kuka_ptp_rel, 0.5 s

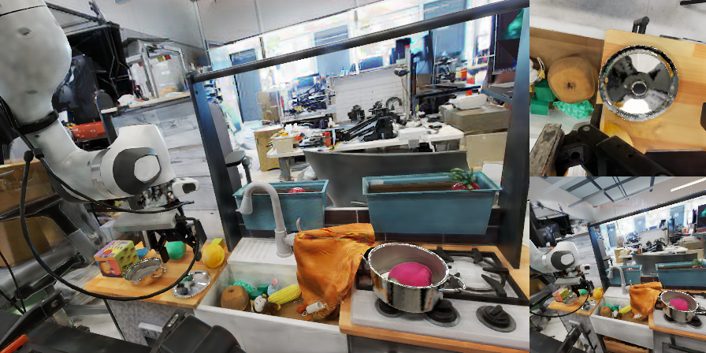R joints 10 49 -1 -111 0 160 -3, 582 92 72, 0 0 -100, -22 98 0, 88. Camera 172 -371 435, 86 41 -31, 36 -91 -18

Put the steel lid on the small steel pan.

PTP_REL {A1 0.03, A2 0.00, A3 -0.02, A4 -0.06, A5 0.07, A6 0.08, A7 -0.04}
